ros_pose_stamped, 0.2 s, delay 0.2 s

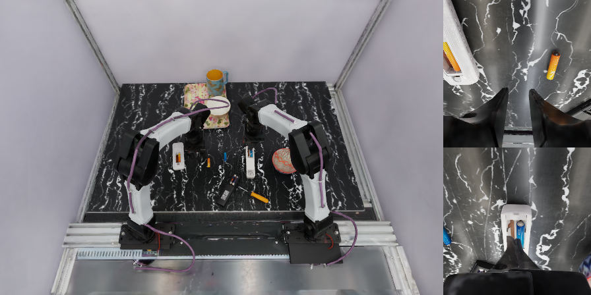R 358 -98 49, 15 2 -99, -3 -100 -2, 0. L 308 133 63, 11 1 -99, 5 -100 0, 26. Camera -176 14 958, 50 1 -86, 0 -100 -1
right_pose: {position: {x: 0.3582, y: -0.0980, z: 0.0494}, orientation: {x: -0.997, y: 0.014, z: -0.077, w: 0.011}}
right_gripper: {position: 0.0000}
left_pose: {position: {x: 0.3076, y: 0.1329, z: 0.0630}, orientation: {x: -0.998, y: -0.024, z: -0.054, w: 0.002}}
left_gripper: {position: 0.0259}

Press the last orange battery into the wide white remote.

right_pose: {position: {x: 0.3501, y: -0.1030, z: 0.0275}, orientation: {x: -0.998, y: 0.013, z: -0.053, w: -0.004}}
left_pose: {position: {x: 0.3086, y: 0.0959, z: 0.0704}, orientation: {x: -0.995, y: -0.025, z: -0.096, w: 0.000}}
left_gripper: {position: 0.0260}
